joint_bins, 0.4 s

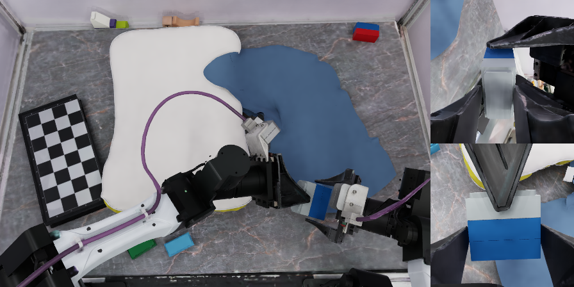R joints -14 49 44 -64 -64 -79, 183 -204 183, 36 84 -40, 93 -31 19, 75. L joints -58 101 67 13 22 -60, 195 -172 197, 15 -94 -32, -32 -35 88, 31. Camera 57 -14 884, 34 1 -94, -2 -100 -1

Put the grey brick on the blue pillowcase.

129 127 127 130 129 131 230 128 128 128 128 128 128 0
